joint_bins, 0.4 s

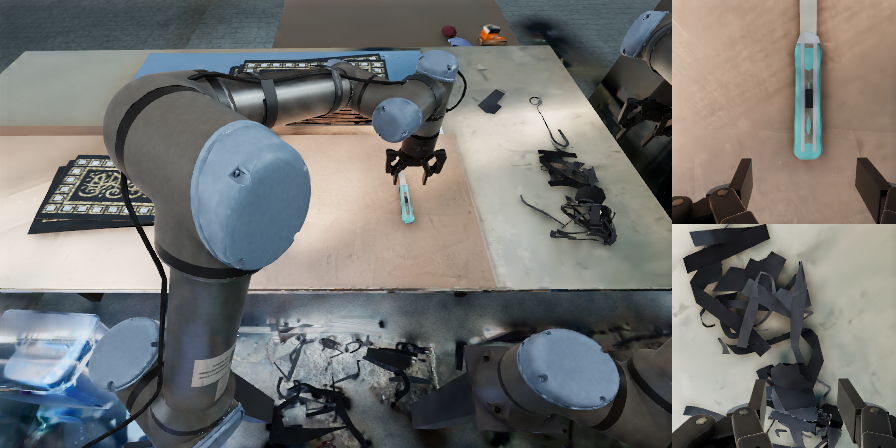R joints -113 -116 -78 -76 90 1, 560 -731 194, 0 1 -100, -42 -91 0, 50. L joints -127 -120 -81 -69 90 -38, 460 -163 131, -1 0 -100, 1 -100 0, 70. Camera -113 0 763, 56 3 -82, 3 -100 -1

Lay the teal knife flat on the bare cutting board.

128 128 128 128 128 128 147 129 131 131 122 128 129 203
